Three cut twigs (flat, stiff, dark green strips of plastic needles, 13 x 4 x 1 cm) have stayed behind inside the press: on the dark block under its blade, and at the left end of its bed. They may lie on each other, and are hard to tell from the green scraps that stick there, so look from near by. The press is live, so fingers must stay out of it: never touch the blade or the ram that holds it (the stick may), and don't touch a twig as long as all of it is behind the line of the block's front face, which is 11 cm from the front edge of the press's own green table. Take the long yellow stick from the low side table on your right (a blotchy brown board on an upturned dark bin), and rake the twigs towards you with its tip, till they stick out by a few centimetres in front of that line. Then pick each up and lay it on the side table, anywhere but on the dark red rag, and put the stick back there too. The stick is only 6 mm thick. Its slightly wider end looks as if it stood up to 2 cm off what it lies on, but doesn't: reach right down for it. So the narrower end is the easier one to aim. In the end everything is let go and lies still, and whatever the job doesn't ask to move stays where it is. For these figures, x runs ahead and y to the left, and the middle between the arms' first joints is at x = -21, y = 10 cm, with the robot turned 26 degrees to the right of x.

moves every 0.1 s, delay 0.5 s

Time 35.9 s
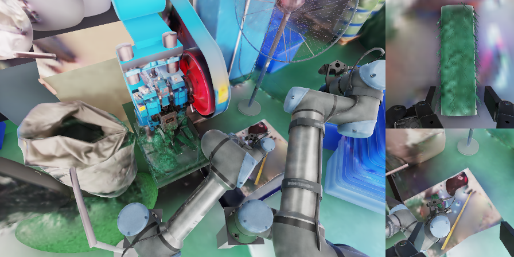C556 R615657391500587549600500501088 L592813416489594532594500533059

L500474498
L502461498
L488450489502499500500
L474449481503497501500
L456449472504496501500
L450450470505495502500
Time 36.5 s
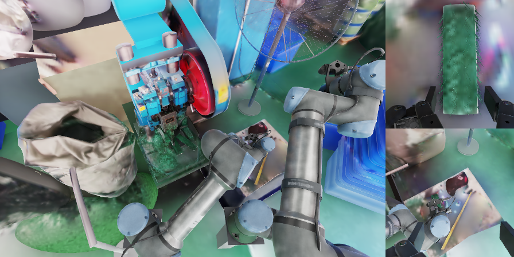C556 R615657391500587549600500501088 L592812416488594531594501533059

L444452467505495502500
L445452468505494502500
L445453467505494502500
L444453469505494502500
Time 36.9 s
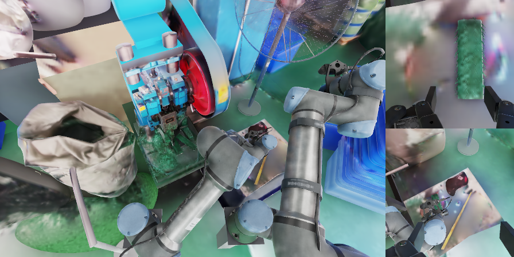C556 R615657391500587549600500501088 L586796410486593533594501535059

L441458477506493503500
L440463484507491504500
L436473499509487505500
L433479507509485505500
